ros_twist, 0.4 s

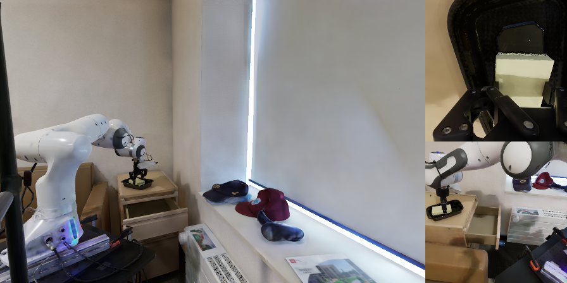R 717 376 20, 4 14 -99, -98 18 -1, 57. Camera -377 -814 531, 88 45 -13, 46 -89 1

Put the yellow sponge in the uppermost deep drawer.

twist: {linear: {x: -0.006, y: -0.002, z: 0.050}, angular: {x: 0.00, y: -0.01, z: 0.01}}
gripper: {position: 0.017}
